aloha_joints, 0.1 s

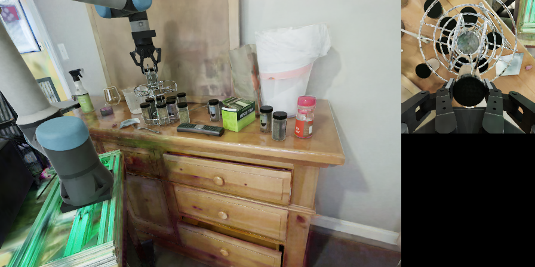R joints -146 -95 104 -99 -90 122, 295 362 230, 0 0 -100, -100 -3 0, 41. Camera 224 -609 355, 24 86 -44, 94 -32 -12
[-2.547, -1.666, 1.819, -1.725, -1.568, 2.134, 0.49]

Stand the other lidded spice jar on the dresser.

[-2.548, -1.665, 1.781, -1.689, -1.568, 2.132, 0.02]
